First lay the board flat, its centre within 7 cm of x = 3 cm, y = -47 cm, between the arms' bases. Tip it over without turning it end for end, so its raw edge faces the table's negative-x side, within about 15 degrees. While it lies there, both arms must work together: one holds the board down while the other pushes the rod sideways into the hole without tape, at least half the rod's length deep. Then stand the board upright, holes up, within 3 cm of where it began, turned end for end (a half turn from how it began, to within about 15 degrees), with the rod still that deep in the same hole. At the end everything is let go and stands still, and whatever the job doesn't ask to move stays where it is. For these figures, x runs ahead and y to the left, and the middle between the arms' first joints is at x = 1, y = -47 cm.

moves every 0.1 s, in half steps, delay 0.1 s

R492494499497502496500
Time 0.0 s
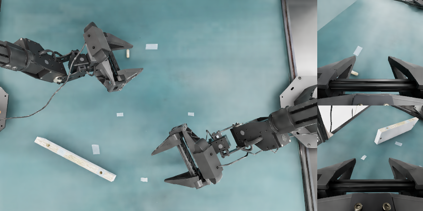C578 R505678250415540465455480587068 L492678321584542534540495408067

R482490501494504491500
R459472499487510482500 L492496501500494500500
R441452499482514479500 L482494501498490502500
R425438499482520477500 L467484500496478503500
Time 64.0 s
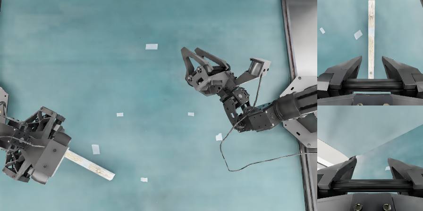C578 R524658321446507584560574532064 L447668258532593484455500411041

hold
hold
hold
hold
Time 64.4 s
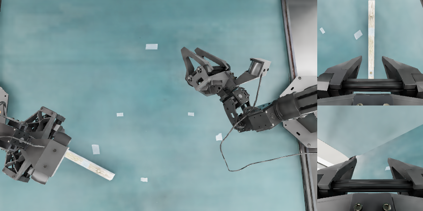C578 R524658321446507584560574532064 L447668258532593484455500411041

hold
hold
hold
hold
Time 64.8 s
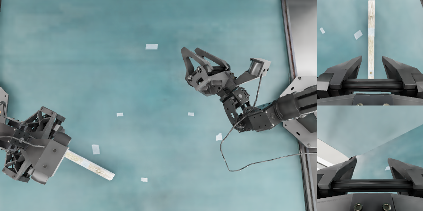C578 R524658321446507584560574532064 L447668258532593484455500411041

done
